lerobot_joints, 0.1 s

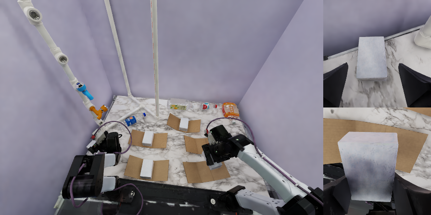R joints 27 65 53 -62 0 6, 170 -212 131, 23 12 -97, 36 -93 -3, 61. L joints 8 75 11 35 -57 -25, 236 472 78, 37 89 -26, 92 -38 0, 87. Camera -130 58 851, 68 4 -73, 7 -100 2
{"right_j1.pos": 27.0, "right_j2.pos": 65.5, "right_j3.pos": 53.1, "right_j4.pos": -62.2, "right_j5.pos": 0.4, "right_j6.pos": 5.7, "right_grip.pos": 69, "left_j1.pos": 7.9, "left_j2.pos": 75.2, "left_j3.pos": 11.1, "left_j4.pos": 35.5, "left_j5.pos": -56.6, "left_j6.pos": -25.0, "left_grip.pos": 98}

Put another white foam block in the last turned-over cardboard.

{"right_j1.pos": 30.6, "right_j2.pos": 65.0, "right_j3.pos": 52.3, "right_j4.pos": -63.8, "right_j5.pos": 3.2, "right_j6.pos": 13.4, "right_grip.pos": 60, "left_j1.pos": 7.9, "left_j2.pos": 75.2, "left_j3.pos": 11.1, "left_j4.pos": 35.5, "left_j5.pos": -56.6, "left_j6.pos": -25.0, "left_grip.pos": 98}
